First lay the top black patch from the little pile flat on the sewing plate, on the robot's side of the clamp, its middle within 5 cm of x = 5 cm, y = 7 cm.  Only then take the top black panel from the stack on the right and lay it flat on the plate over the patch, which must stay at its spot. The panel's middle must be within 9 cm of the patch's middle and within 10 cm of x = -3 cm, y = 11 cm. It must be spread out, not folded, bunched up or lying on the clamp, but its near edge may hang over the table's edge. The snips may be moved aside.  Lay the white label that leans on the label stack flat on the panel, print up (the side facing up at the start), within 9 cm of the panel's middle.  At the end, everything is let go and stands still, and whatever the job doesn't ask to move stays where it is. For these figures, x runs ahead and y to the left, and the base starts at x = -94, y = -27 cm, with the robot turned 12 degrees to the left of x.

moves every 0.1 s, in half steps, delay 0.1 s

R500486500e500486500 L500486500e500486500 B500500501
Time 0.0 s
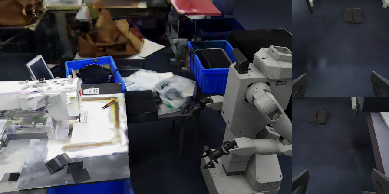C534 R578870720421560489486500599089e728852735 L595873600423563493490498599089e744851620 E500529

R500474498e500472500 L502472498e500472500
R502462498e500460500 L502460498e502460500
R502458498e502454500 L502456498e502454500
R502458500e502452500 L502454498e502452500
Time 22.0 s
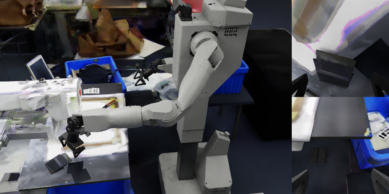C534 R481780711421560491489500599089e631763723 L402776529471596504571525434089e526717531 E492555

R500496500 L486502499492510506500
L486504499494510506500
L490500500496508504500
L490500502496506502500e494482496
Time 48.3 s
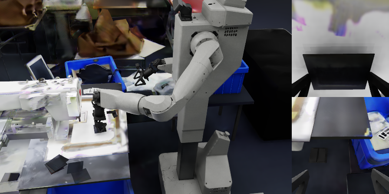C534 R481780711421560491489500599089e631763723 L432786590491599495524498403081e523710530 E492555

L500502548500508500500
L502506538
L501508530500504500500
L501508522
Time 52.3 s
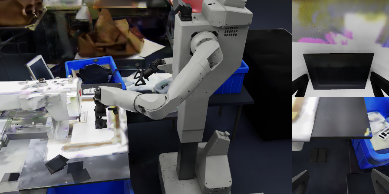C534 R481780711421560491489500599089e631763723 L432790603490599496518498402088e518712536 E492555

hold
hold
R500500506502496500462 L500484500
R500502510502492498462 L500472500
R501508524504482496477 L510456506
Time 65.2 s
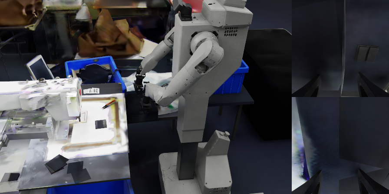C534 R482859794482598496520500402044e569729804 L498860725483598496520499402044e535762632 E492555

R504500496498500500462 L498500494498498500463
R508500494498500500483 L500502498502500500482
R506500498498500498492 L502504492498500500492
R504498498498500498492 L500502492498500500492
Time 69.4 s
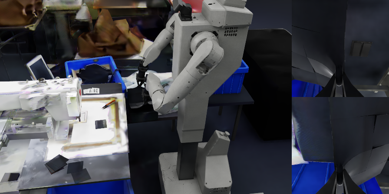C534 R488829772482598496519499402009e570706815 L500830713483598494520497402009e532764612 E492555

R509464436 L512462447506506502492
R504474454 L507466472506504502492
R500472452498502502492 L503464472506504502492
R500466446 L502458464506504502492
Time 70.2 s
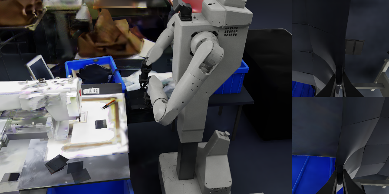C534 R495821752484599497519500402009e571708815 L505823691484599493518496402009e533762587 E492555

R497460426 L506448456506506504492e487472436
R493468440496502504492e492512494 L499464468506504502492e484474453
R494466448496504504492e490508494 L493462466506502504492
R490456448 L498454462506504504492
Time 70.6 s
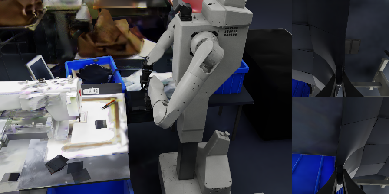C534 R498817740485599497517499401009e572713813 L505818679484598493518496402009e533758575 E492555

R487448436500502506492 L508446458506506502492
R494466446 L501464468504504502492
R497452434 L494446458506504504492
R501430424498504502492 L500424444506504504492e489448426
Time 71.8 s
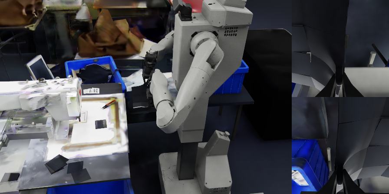C534 R502777697484599497513499401009e558738796 L509778636485599495513497401009e535728532 E492555

R478400409498504506492e338490449 L483402419504504504492e534396416
R468394397500504506492e289454443 L473412419504504504492e545400422
R451404390e273438436 L455436430504504506492e543416438
R437412383e265430424 L447458440504504506492e538432454
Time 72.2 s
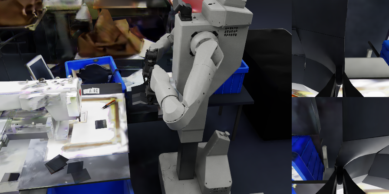C534 R502771690484599497512498401009e548740791 L507765622485599496511498401009e541713520 E492555

R440422400502504504492e283420435 L465478469
R428426399506504504492e283420425 L465482473
R411436396506504504492e284418413 L455486468
R395440386506504506492e288418403 L440486456
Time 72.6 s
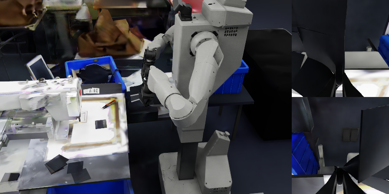C534 R498766681484599495512497401009e533738786 L499763613485599498510499400009e547705513 E492555

R406446400506502506492e306412416 L457488472
R396452396506502506492e312410410 L457488474
R404458410506502506492e331406421 L467490485
R392460406506504506492e336406415 L455488474
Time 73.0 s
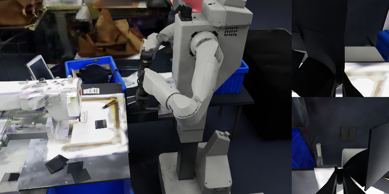C534 R492764673484599495512497401009e519734779 L491763605485599497511498401009e551701511 E492555

R386464401506504506492e342406409 L447488466
R379466395504504506492e350410402 L436488459
R392468408504502506492e368408416 L453488474
R390470411502502506492e380410415 L455488476
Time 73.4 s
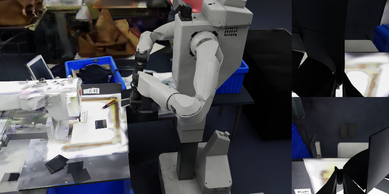C534 R483763663484599496512498401009e505727771 L482763596485599496512498401009e553699509 E492555

R390472411502502506492e390414415 L449488472
R388472411500504506492e402420412 L438486463
R411472428e421426431 L455486480
R421474433e435436435 L457488484
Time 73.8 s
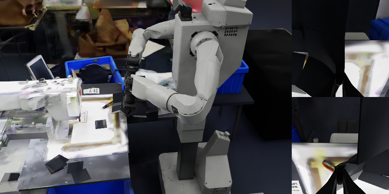C534 R469763651484599498512499401009e492718760 L473762586484599495513497401009e554697509 E492555

R427476439 L451490480506504502492
R431478441 L439488469
R458486460e468460459 L455486482
R460490460e468454461 L457490488504504504492
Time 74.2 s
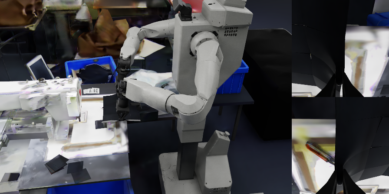C534 R459762641483599497512499401009e484711749 L464762577485599495513497401009e553696508 E492555

R446482456 L451494482504506504492
R426478445 L439494469
R458484460 L458490490504504502492
R469508467e484478465 L464508502506504502492
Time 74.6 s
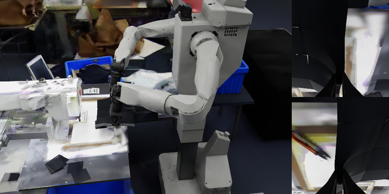C534 R450762634483599498511499401009e480708742 L457763569484599495513497401009e553696509 E492555

R465528469e486486463 L462528502506506502492
R459520482 L466526499504506502492
R477524485 L482542507504504500492
R490546494 L491556516506506502492
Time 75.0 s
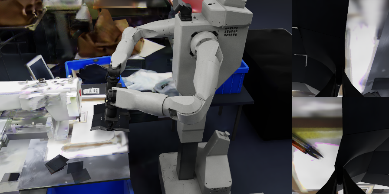C534 R444768629482598497511499401009e478708736 L450768563483598495513497401009e551698510 E492555

R492552502 L495558520506506500492
R497552512 L501554518504504498492e486504507
R494536508e516536501 L495540518504504502492e486500507
R490526508e518536503 L487520517504506504492
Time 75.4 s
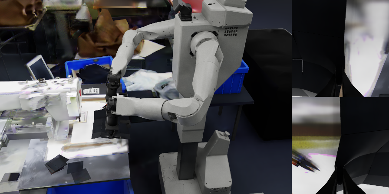C534 R444779630483599497512499401009e480712736 L452782562485599495512497401009e551701510 E492555

R494526510 L485508519506504504492
R499524512 L491512520506504502492
R494514510 L493514520504504502492
R493508512 L495512518
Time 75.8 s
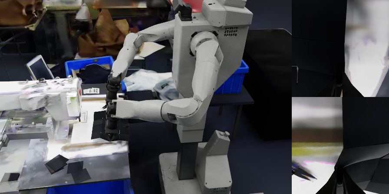C534 R444784630483598496512498401009e482718736 L451786561484599496512498401009e551701511 E492555

R493508514e510514506 L493508516
R493510514e512518505 L491508516e486488503
R497510514 L491504516e486486503
R497508516 L485492515
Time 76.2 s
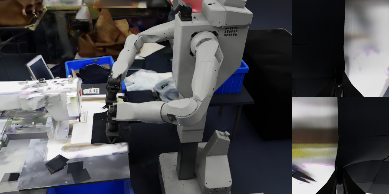C534 R444786630483598495512497401009e484720736 L452789561485599497512499401009e550701511 E492555

R493504514 L487496513
R491502512 L491500514
R493500512 L491496516
R493498512 L491494516
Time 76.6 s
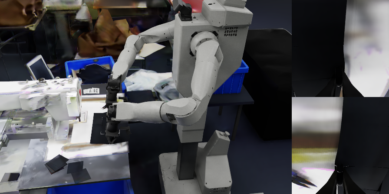C534 R444788631483598495512497401009e484721736 L452790561484599497511499401009e550701511 E492555

R493496512 L491494516
R493496512 L491494516
R493496512 L493496512
R494496510 L494496510
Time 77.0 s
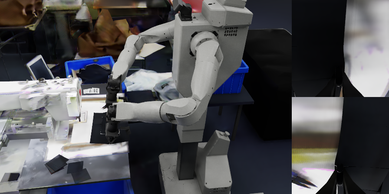C534 R444788631483598496511497401009e484721737 L451790561483599497511499401009e549701511 E492555

R496496506 L498496506
R498496502 L498494502
R498496500 L500494502
R498494500 L500496502
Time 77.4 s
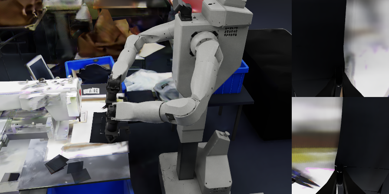C534 R443788632483598496511498401009e484721737 L451790562483599498510500401009e549701511 E492555

R498494500
R498496500
hold
hold
R500496500
R500496500
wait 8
R500496500500500500527 L500496500500500500527
R500496498500500500527 L500496500500500500527
R500496498500500500521 L500496500500500500521
R502494494 L500498504
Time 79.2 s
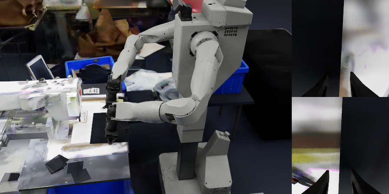C534 R443788633483598497511499401032e484721737 L450790562483599497511499401032e549701511 E492555

R502494494 L500498504
R500496494 L500496502
R500496496 L500496500
R500480498 L500480502
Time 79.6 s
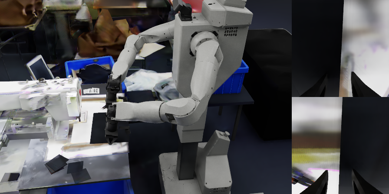C534 R443788633483598497511499401034e484721737 L450790562483599497511499401033e549701511 E492555

R500464500 L500464502
R494440510500500500540 L510438496502496500540
R485420521498500500540 L519418487502490498540
R470438547500500504540 L537434474502482496537
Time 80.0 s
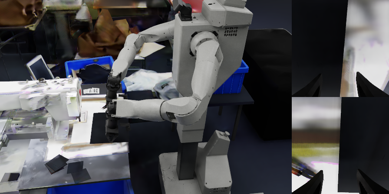C534 R444782633483599497511499401058e484719739 L452783563484599498513500401057e550699510 E492555

R463466568500500504522 L547460468502478494517
R469488569502500502510 L551478472504478492507
R471498571 L557486474504478492500
R469496569500500502500 L555486474502476492500
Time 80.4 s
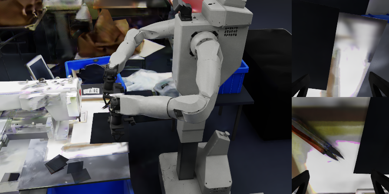C534 R437775644482598497512499401088e484714748 L460775558489599498527502404084e558694506 E492555

R467494569 L559486472502476490500
R476494551 L537490480502486494500
R476494551500502504500 L539490480502484496500
R472494557 L549488478504478494500
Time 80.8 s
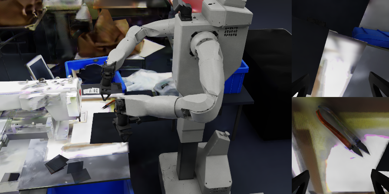C534 R432776656481598497511499401088e487712757 L469773554494600499541501409084e566691504 E492555

R469492567 L561486477506476490500
R472494557 L541492474500484494500
R470492555500502504500e517496531 L537492476500486494500
R470492555e521496535 L545490480502482492500
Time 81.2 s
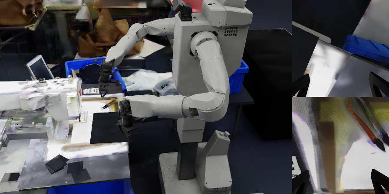C534 R426775668479598497512500401088e490710765 L478771549498600500554501416084e574688502 E492555

R471496567500500502500 L555488482506478492500
R482504557 L539492478502486494500
R480504557 L527496483500490496500
R476500559500500502500 L520496491500492496500
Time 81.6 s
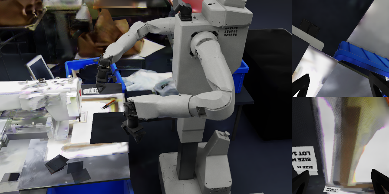C534 R422774678477597496512499401088e493709770 L486769546502600502563500422084e580685501 E492555

R471498565 L520496495502494496500
R476498557 L516496493
R480502547500502502500 L510498494
R483502535 L508498498
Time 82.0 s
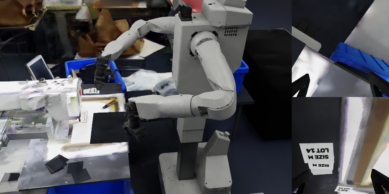C534 R417775687476597497512499401088e496707775 L488769545503600503565500424084e581685501 E492555

R485502533e505480516 L506498502
R487504531e503478512 L504498500
R485498531 L504498500
R485490523 L504498500
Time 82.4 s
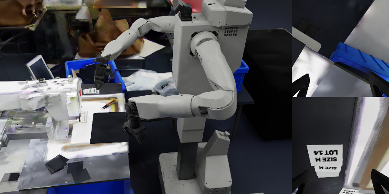C534 R416777693477597496513499401088e497706777 L488769546503600503565500424084e582685501 E492555

R489490512500500504500
R493498512
R495504512
R495508512e498486502
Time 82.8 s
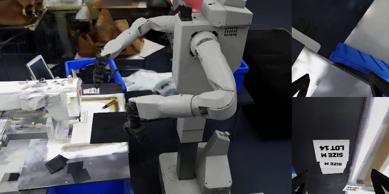C534 R414777694475597496513499401088e497705778 L488769545504600503565500424084e582685501 E492555

R495508512e496484502
R496500510
R492490504
R492488500
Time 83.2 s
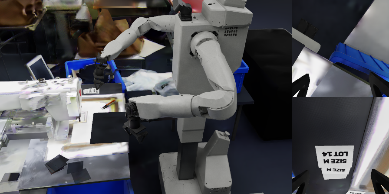C534 R414779696476597496514499401088e497704778 L488769546504600503565500424084e582685501 E492555

R494492502
R496494502
R498494500
R498494500
R498494500
R498496500
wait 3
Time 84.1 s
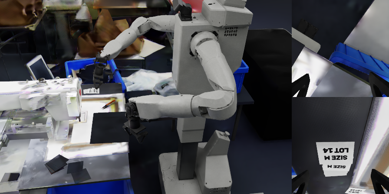C534 R414779696475597496513499401088e497704778 L488769546504600503565500424084e582685501 E492555

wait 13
R498508506500498500494
R496522510500498500494
R495538514
R499552512
R504552508
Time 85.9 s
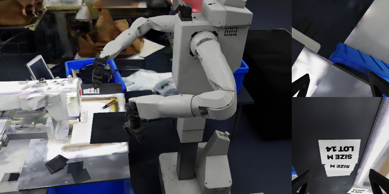C534 R411783699474596495513499401083e498705778 L488769546504600503565500424084e582685501 E492555

R508544498
R504526494
R504516496
R502506496
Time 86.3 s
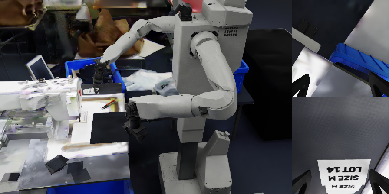C534 R412790699475597496514499401083e498708777 L488769546504600503565500424084e582685501 E492555

R502504498
R502502498500498500477
R504502498500498500477
R504500498500500500489
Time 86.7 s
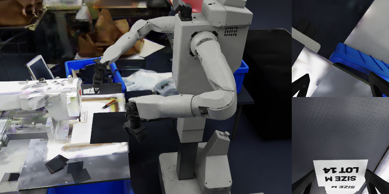C534 R411790699474597495514499401066e498708777 L488769546504600503565500424084e582685501 E492555

R504500498500500500494
R504500498500500500494
R502500498500500500494
R502490500500500500504
R502482500
R504460502
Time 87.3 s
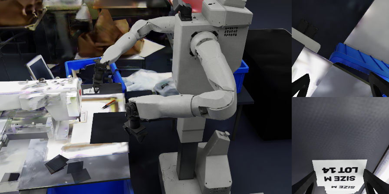C534 R411790699474596496514499401066e498708777 L488769546504600503565500424084e582685501 E492555

R506440502
R498450504
R490470506
R496490504
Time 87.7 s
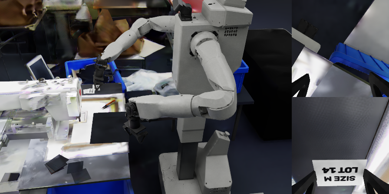C534 R412782698473596495514499401066e498705779 L488769546504600503565500424084e582685501 E492555

R502498504
R500496502
R500496502
R500496502
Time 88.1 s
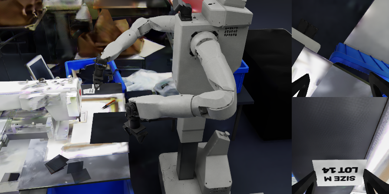C534 R412783698474596495515499401066e498705779 L488769546504600503565500424084e582685501 E492555

R500494502
R500496502
R498496502
R498496500
R500496498
R500496498
R500496498
hold
hold
hold
hold
hold
R500496500
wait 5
R505494486
R511490470500500498500
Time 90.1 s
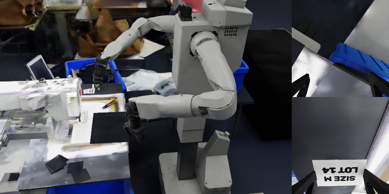C534 R413783699474596496514500401066e498705778 L488769546504600503565500424084e582685501 E492555

R518486447
R523484425500498496500
R525480417
R523480419498498498500
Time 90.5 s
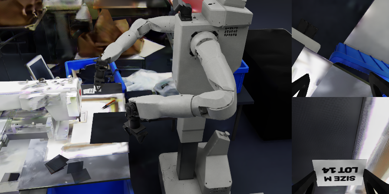C534 R417782690477597497513500401066e496706775 L488769546504600503565500424084e582685501 E492555

R523482423
R523484425500500496500
R516486443
R513488439
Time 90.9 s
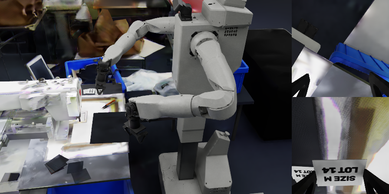C534 R421780677479598497513500401066e491707768 L488769546504600503565500424084e582685501 E492555

R517492435500500498500e484516459
R523494427e482520451
R521498437
R526504441500498496500
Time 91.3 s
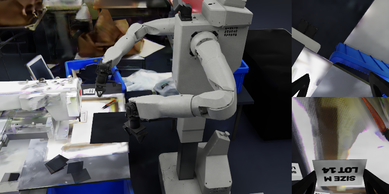C534 R423777665479598496513499401066e488709761 L488769546504600503565500424084e582685501 E492555

R527504439502500494500
R525500429
R521498439
R523498439500498496500
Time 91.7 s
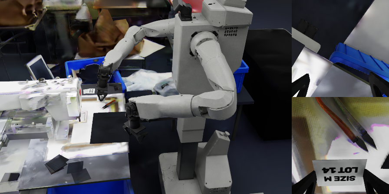C534 R428778654481598497513500401066e485711752 L488769546504600503565500424084e582685501 E492555

R523500439
R523500431500502496500
R524500441e494518454
R524500441e496518452
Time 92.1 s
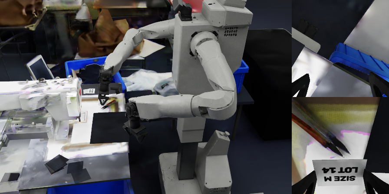C534 R433778640484599497513499401066e482714742 L488769546504600503565500424084e582685501 E492555

R525502437500500496500
R525500429502500494500
R524498441
R523498439
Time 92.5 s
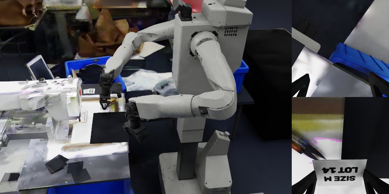C534 R436779631486599498512500401066e481716734 L488769546504600503565500424084e582685501 E492555

R523498437500502496500
R525500429
R524498441
R525498439500498496500
